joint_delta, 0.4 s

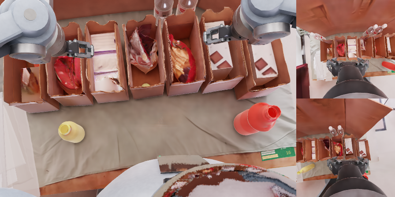R joints -132 -41 91 116 166 -22 66, 406 -169 369, 12 0 -99, 0 -100 0, 103. L joints 123 28 -80 -121 -162 30 -62, 382 240 366, 12 0 -99, 0 -100 0, 103. Camera 111 47 1170, 19 -1 -98, -4 -100 0

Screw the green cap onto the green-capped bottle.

R476462504489499523495489 L521410525422643487536500
